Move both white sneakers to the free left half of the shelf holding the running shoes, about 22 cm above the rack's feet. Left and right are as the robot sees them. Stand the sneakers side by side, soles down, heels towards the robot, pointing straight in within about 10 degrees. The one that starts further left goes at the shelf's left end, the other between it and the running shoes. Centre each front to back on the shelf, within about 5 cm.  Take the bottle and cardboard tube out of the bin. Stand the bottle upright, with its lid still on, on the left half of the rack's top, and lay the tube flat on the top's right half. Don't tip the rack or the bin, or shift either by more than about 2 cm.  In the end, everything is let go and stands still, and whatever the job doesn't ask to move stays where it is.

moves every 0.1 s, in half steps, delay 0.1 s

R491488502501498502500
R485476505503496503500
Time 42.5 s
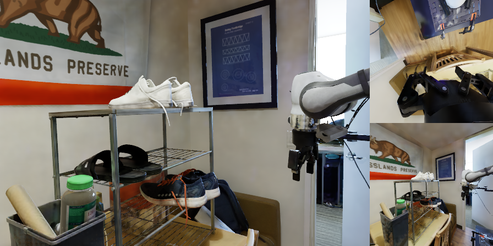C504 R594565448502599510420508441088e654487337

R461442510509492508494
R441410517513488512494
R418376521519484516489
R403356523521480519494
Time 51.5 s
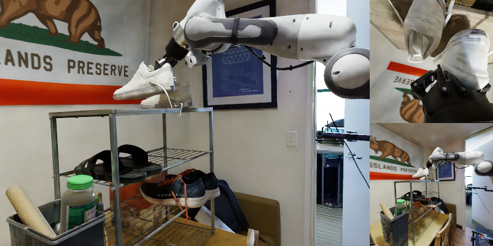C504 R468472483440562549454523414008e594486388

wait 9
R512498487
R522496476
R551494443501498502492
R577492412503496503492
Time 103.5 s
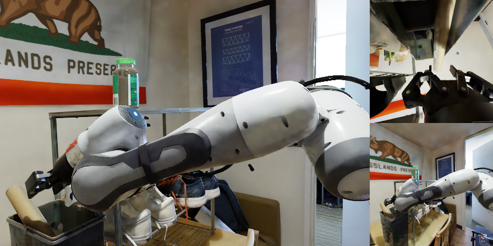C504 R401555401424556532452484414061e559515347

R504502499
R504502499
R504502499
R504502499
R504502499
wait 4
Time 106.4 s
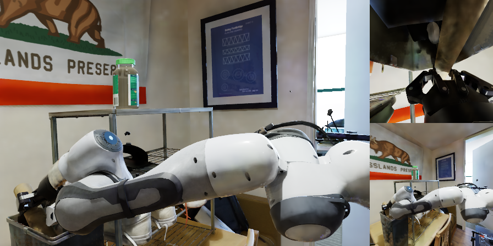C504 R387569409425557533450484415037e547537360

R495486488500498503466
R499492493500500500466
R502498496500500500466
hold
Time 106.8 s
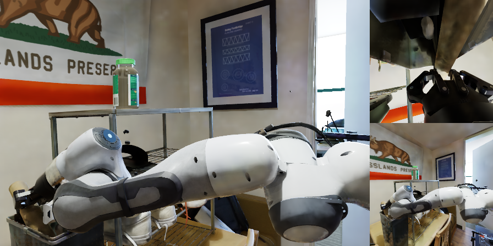C504 R385567407424556532452483414034e546538361

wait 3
R506488498
R509474498
R515442495501500502490
R522412494
R530390495501500502490
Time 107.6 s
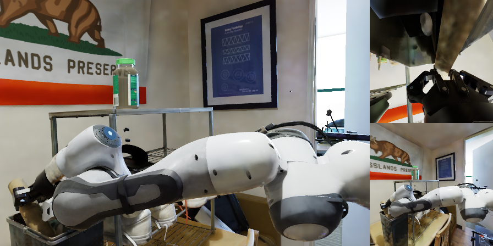C504 R385563407423555532452483414034e547536361

R537382494503502500490
R541392496
R543408497
R539438503502502496490
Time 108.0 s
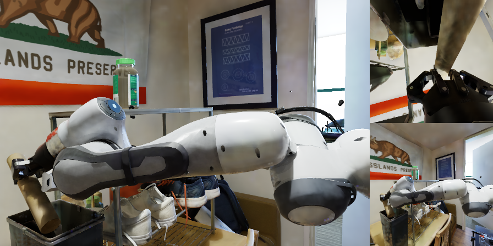C504 R387545405421552532453481414034e549529359

R535462510
R527488513503502495490
R523502514503500492490
R520508514503500492490
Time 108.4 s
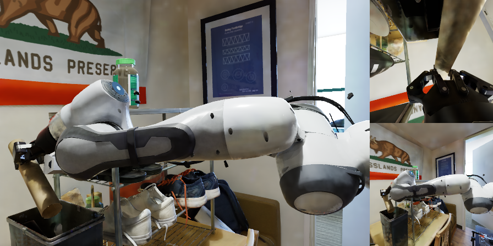C504 R389537404421552532453480414034e551525357

R520506514505500493490
R519504513505500493490
R519504513503500495490
R516502510
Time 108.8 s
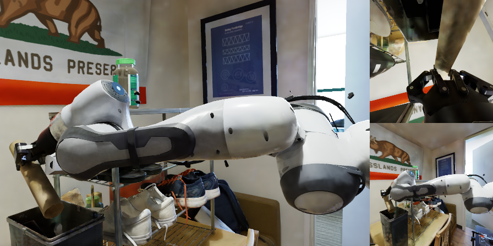C504 R390538405421552532453481414034e552524357

R514502507
R510502502
R506502500
hold
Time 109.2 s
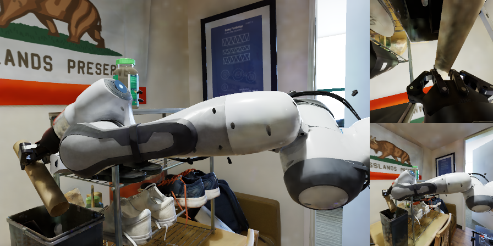C504 R392538406422554533452483414034e553522356

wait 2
R496498501
R496498501
R496498501
R496498501
R496498501
R496498501
R496498501
R496498501
R496498501
R496498501
R496498501
R496498501
R496500501
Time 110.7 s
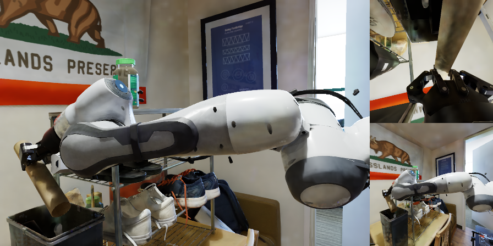C504 R392538405422554532452483414034e553521356

R496500501
R497502500
R497504500
R497504500
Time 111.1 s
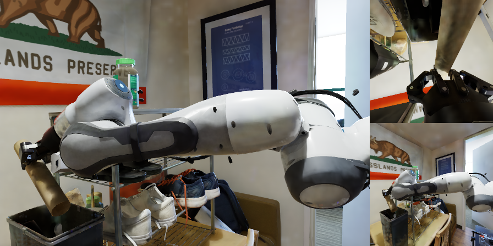C504 R392538406422554533452483414034e553522356

hold
hold
hold
hold
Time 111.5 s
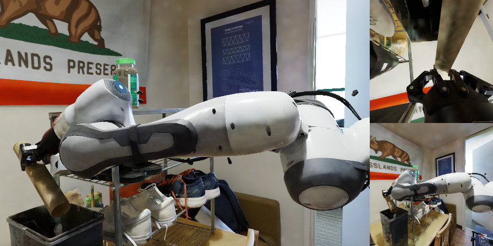C504 R392538406422554533452483414034e553522356

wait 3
R511490491
R520480483497500500490
R548452461495500497490
R578428443492500494490
R613410426485502489490
R642406420481502484490
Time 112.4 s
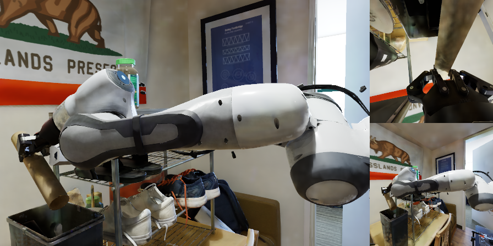C504 R394529401421551533453483413034e556517352

R663414425477504480490
R673426435476506478490
R681440449473508478490
R682452459472508477490
